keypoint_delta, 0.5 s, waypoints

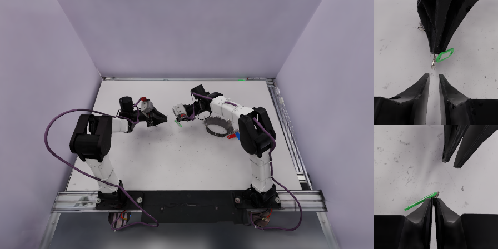R -41 752 485, -83 54 -14, -38 -36 85, 2. L -109 740 484, 99 9 13, 13 1 -99, 15. Camera 854, 0 86 52, 100 0 0

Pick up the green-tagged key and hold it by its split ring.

R494474491512520517509515500 L500500497501499493500500502
